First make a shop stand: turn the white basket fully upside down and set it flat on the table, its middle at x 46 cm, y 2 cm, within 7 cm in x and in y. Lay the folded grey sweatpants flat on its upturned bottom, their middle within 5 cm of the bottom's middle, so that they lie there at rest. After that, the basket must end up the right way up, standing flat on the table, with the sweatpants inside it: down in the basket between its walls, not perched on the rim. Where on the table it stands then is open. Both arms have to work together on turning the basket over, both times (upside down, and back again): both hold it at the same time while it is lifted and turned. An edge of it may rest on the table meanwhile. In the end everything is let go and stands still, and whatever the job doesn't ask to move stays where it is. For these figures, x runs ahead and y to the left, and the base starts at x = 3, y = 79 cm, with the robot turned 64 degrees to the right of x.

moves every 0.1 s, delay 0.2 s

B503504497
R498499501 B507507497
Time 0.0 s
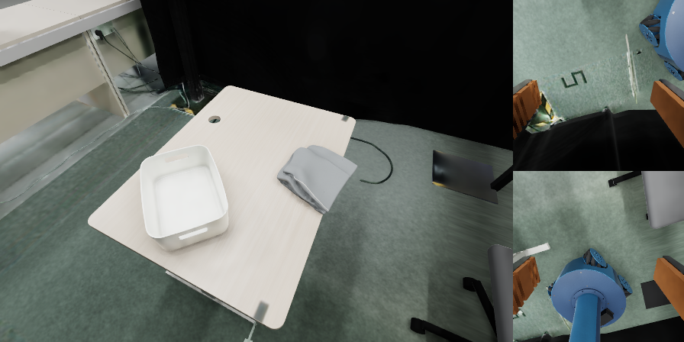C550 R627585279501600503572501431068 L383585277500600501573501432068 E500550

R498499501 B510511496
R498500500 B513513495
R498500500 B513514495
R498499501 B514514494
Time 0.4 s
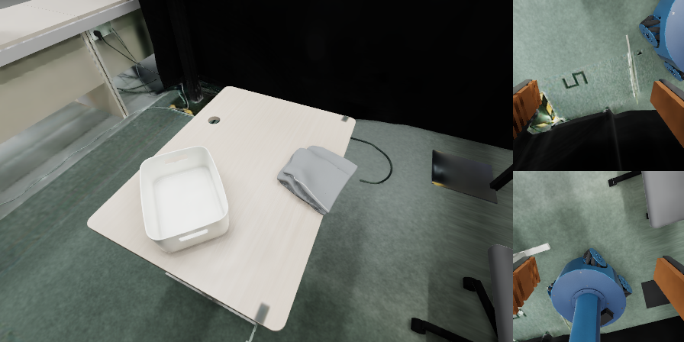C550 R622581279501600503572501431068 L378581276500600501573501432068 E500550

B513514494
B513514494
B513514495
B514514495
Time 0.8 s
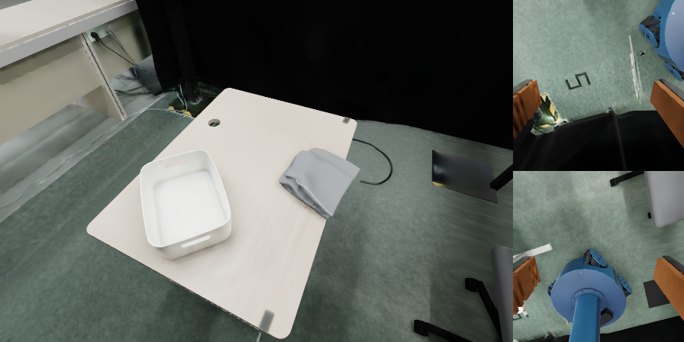C549 R623583275501600503571501430068 L379583276500600501572501431068 E500550

B514514495
B514513495
B514513494
B513513494
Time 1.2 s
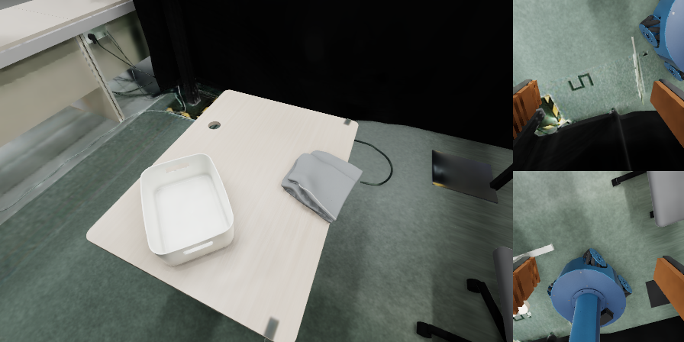C550 R619584277501600503572501431068 L375584275500600501573501432068 E500550

B513514494
B513514494
B513514495
B514514495
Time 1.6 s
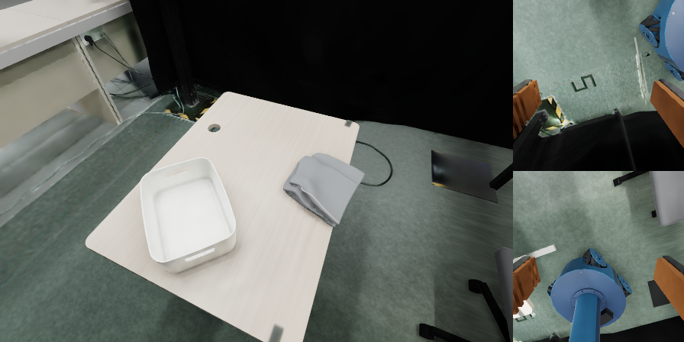C550 R623584278501600503572501431068 L379584275500600501573501432068 E500550

B514514495
B514514495
B513514494
B513514494
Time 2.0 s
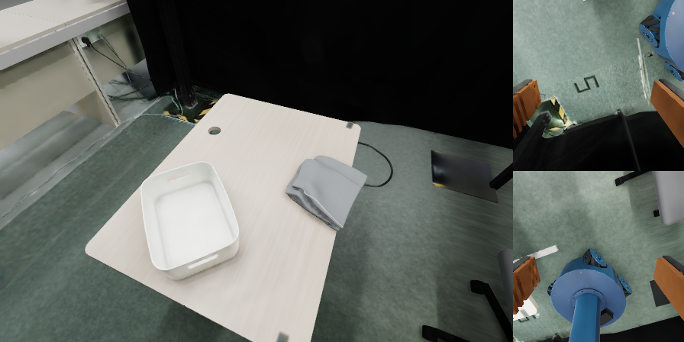C550 R621584277501600503573501431068 L377584274500600501573501432068 E500550

B513514494
B513514495
B514514495
B514514494
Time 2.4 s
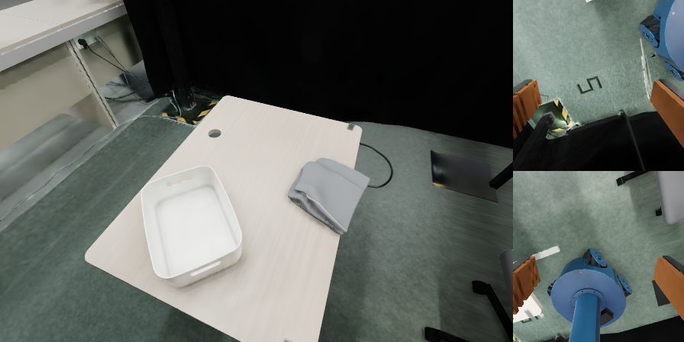C550 R618586272501600503572501431068 L374586271500600501573501432068 E500550

B514514495
B513514494
B513514494
B513513495
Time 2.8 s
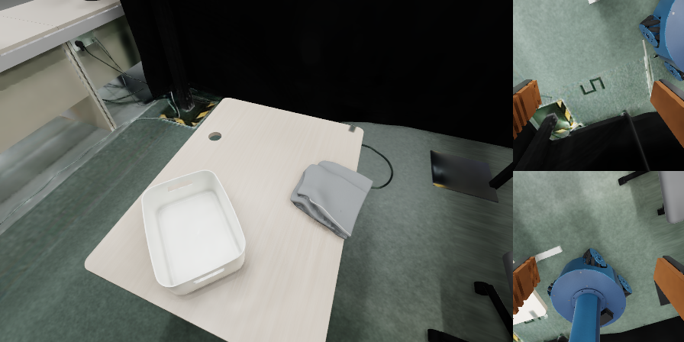C550 R622583276501600503573501431068 L378583272500600501573501432068 E500550

B513513495
B513513495
B513514494
B514514494
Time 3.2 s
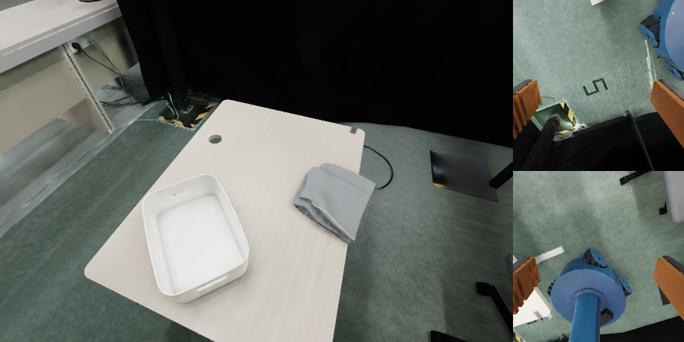C549 R622583278501600503572501430068 L378583277500600501573501431068 E500550

B514514494
B514514495
B513514495
B513514495
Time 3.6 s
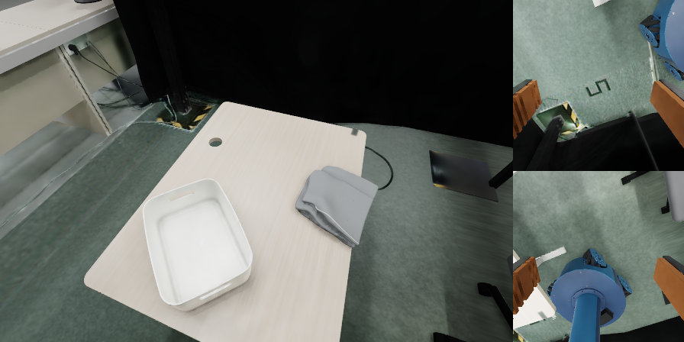C550 R616585279501600503573501431068 L372585275500600501574501432068 E500550

B513514495
B513514495
B514514494
B514514494
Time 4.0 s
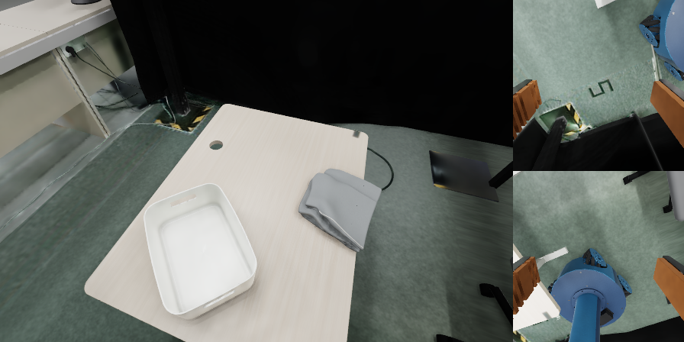C549 R621584277501600503572501431068 L377584274500600501573501432068 E500550

B514514494
B513514494
B513514495
B513514495
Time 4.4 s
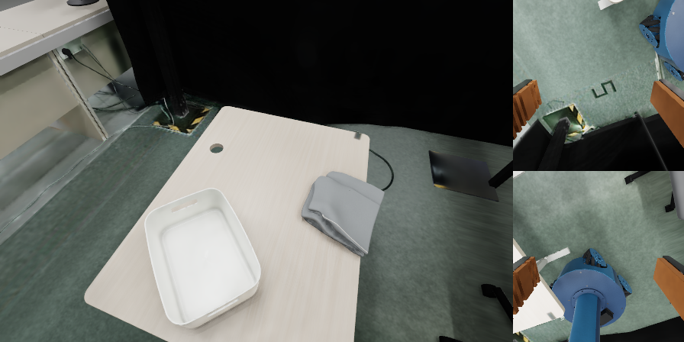C550 R620584275501600503573501431068 L376584272500600501573501432068 E500550

B513514495
B513514494
B513514494
B513514495
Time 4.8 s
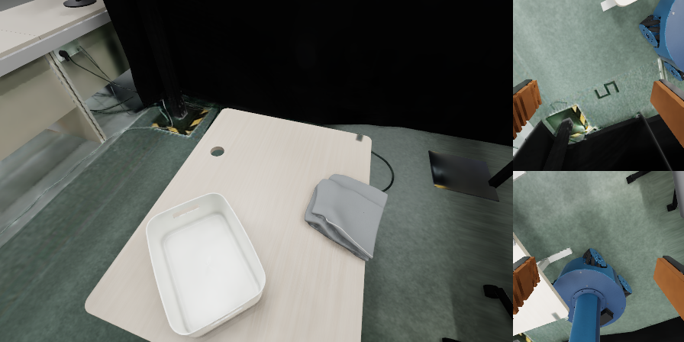C549 R622582275502600503571501430068 L378582276500600501572501431068 E500550

B514513494
B514514495
B514514495
B513514494
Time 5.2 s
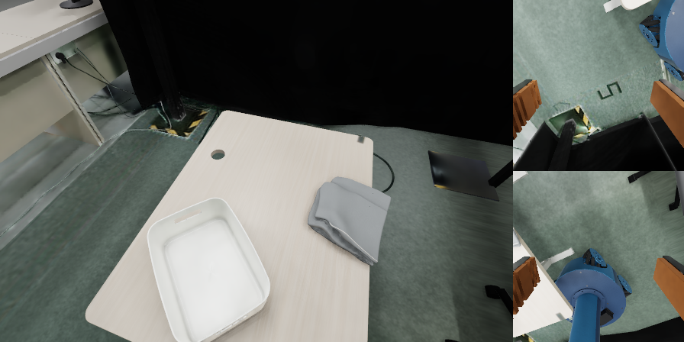C550 R622584279501600503573501432068 L378584273500600501574501433068 E500550

B513514494
B513514494
B513514495
B513514495
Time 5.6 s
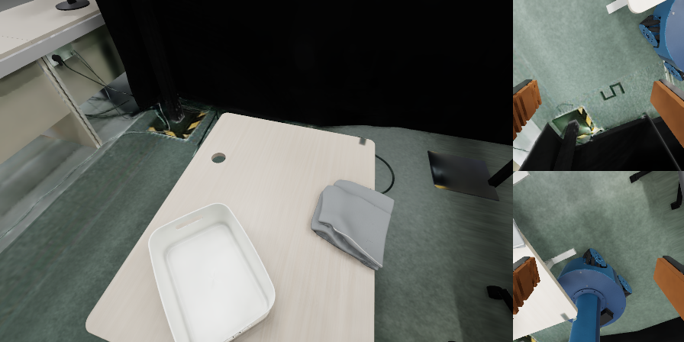C550 R622582274501600503572501431068 L378582272500600501573501432068 E500550

B513514495
B510510496
B507507497
hold
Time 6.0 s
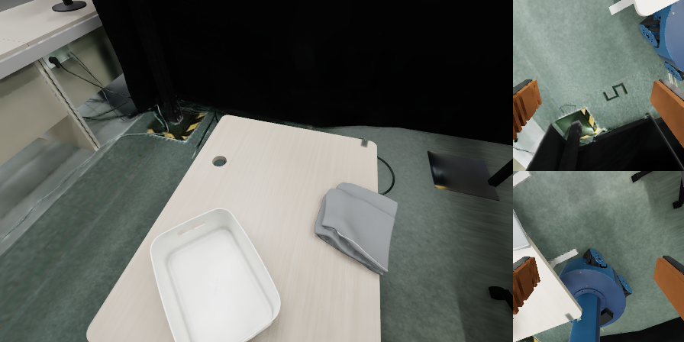C550 R622583277501600503573501431068 L378583273500600501573501432068 E500550

hold
E500587
E500587
E500545
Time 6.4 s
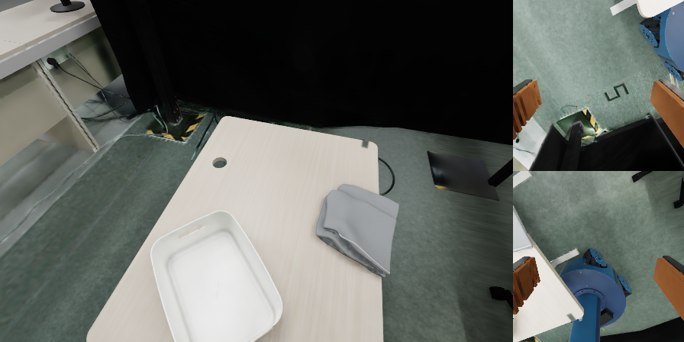C550 R623583276501600503573501431068 L379583272500600501574501432068 E500554

E500508
hold
hold
R496502503500499501500 L499504507502501501500
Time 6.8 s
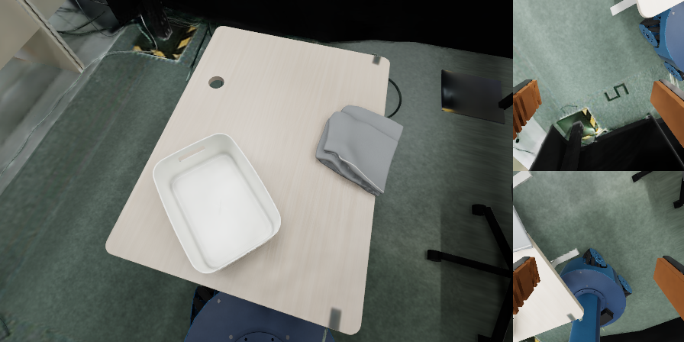C567 R618584279501600503574501432068 L374584272500600501574501433068 E500567

R492503505500499503500 L498508514505502501500
R483506511499498506500 L495517530510504503500
R475509517498497508500 L492524544514506504500
R468511520498496510500 L491528553516510506500
R465512521498496512500 L489530556516512508500
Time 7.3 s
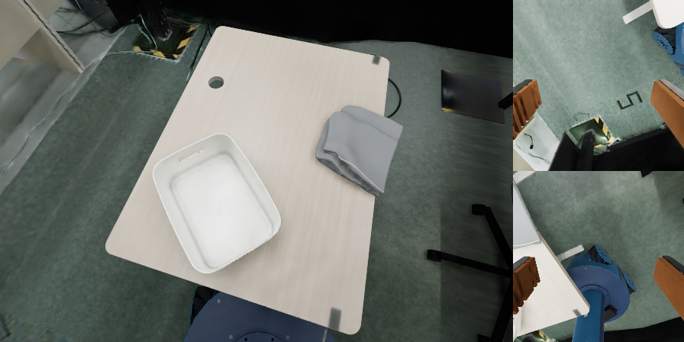C567 R612586283494600502575506434068 L372590284496599515569514429068 E500567

R462514522498497512465 L492532556516516511464
R459515522498497512465 L495533556516520513464
R456516521497497513471 L503533550515525514471
R455517521497498513480 L509533545515528515481
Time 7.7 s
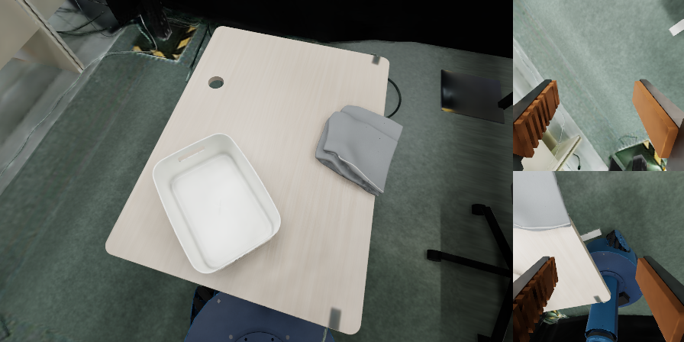C567 R596592293476597499576518438037 L369603309488590541547541422036 E500567

R455518519497499512492 L518531535514530515493
R455518517497499512500 L525530526512531515500
R455519515497499512500 L531527516511532514500
R455519513497499511500 L535525509510533514500
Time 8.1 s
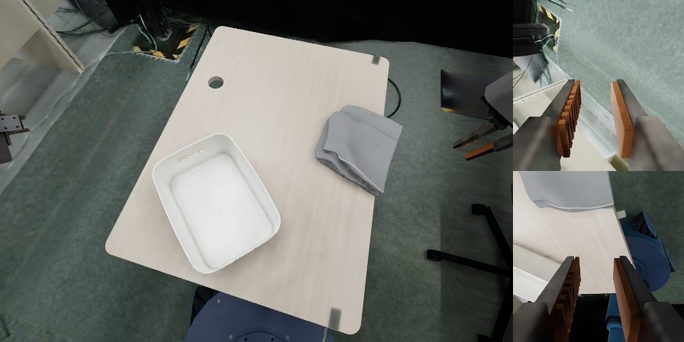C567 R577599301458591494573529438019 L376616325492577564499564423018 E500567

R455520512497500510500 L538522500510532513500
R455520511497500510500 L541520494510533512500
R456520509497501510500 L541517486510533512500
R456521508496502510500 L541515481510533511500
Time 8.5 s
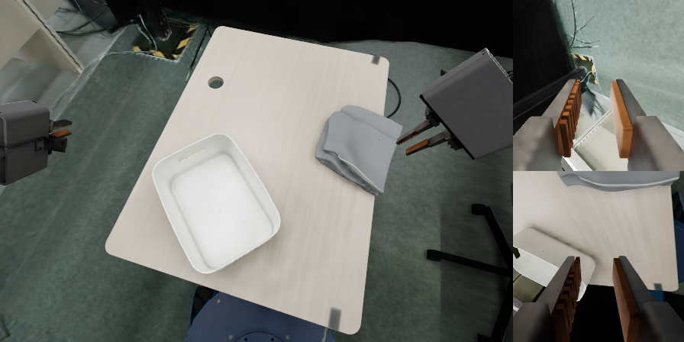C567 R558607307445583491568538437019 L392625326513566574451569447018 E500567

R456521507496502510500 L541512474511533512500
R456521507496502509500 L539510470511533511500
R457522506496503508500 L537507465511534512500
R458522504496503508500 L535504463511533511500
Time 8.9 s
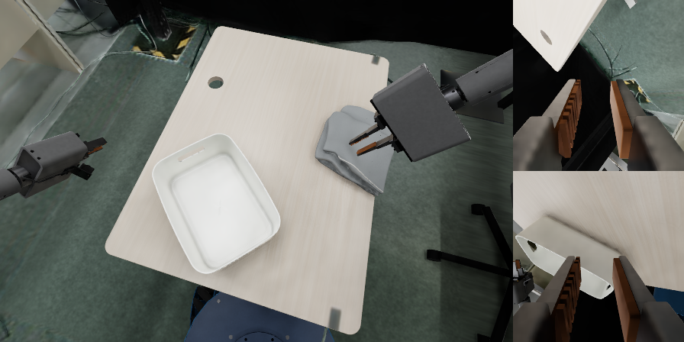C567 R543611309433574489559544432019 L414624317540558571423563491018 E500567

R459521504496503508500 L531502460511533511500
R459521504496504507500 L529501458512532510500
R460521503497505507500 L524501459512532510500
R461521502497505507500 L522501460512532510500
